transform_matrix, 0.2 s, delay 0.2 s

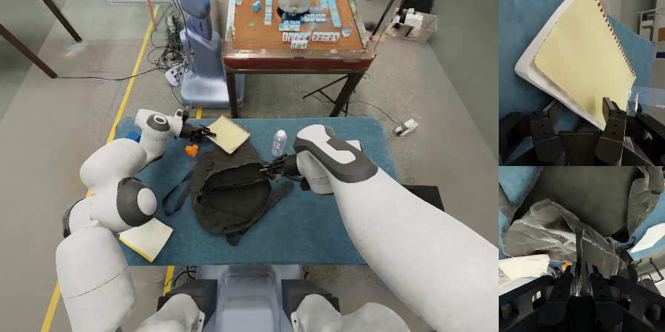R 500 -70 203, 13 73 -67, -85 43 30, 10. L 742 185 34, 4 -82 -58, 0 -58 82, 50. Camera 225 -18 890, 39 1 -92, 0 -100 -1
right matrix: -0.512 -0.848 0.134 0.500 -0.530 0.435 0.728 -0.070 -0.676 0.302 -0.672 0.203; gripper: 0.010
left matrix: 0.999 0.000 0.037 0.742 0.030 -0.577 -0.816 0.185 0.021 0.817 -0.576 0.034; gripper: 0.050

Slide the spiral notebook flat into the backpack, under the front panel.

right matrix: -0.513 -0.848 0.134 0.500 -0.529 0.435 0.728 -0.071 -0.676 0.302 -0.672 0.203; gripper: 0.000
left matrix: 0.999 0.013 0.042 0.744 0.042 -0.570 -0.820 0.181 0.013 0.821 -0.570 0.036
